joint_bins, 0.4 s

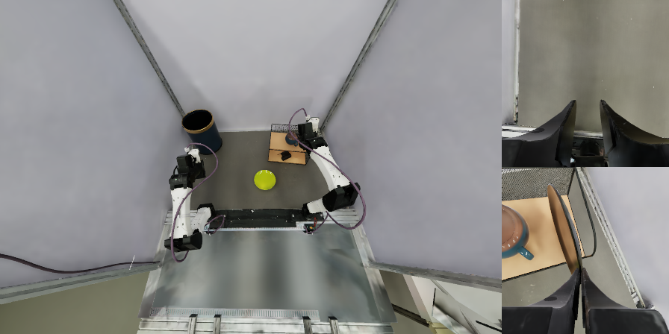R joints 15 81 83 -44 42 12, 371 -320 294, 70 -50 -51, -41 -86 29, 3. L joints 6 47 61 -60 1 1, 209 330 247, 70 7 -71, 9 -100 -1, 32. Camera -171 8 962, 49 4 -87, 0 -100 -4

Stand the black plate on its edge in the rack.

128 128 128 128 128 128 0 128 128 128 128 128 128 91
